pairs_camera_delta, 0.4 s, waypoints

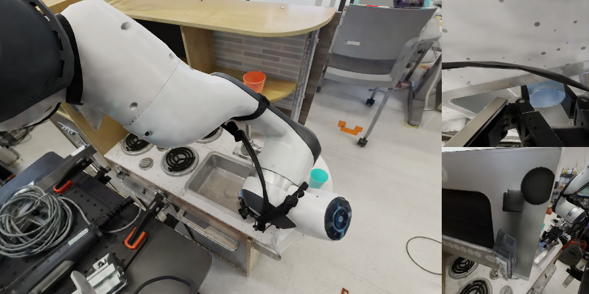R 80 152 662, -31 13 94, -80 51 -33, 40. Camera 602, -9 -65 -76

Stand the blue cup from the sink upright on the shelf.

position x=-38 y=-122 z=-87 rotation rx=+3.0 ry=+11.3 rz=+15.0 grip=-1
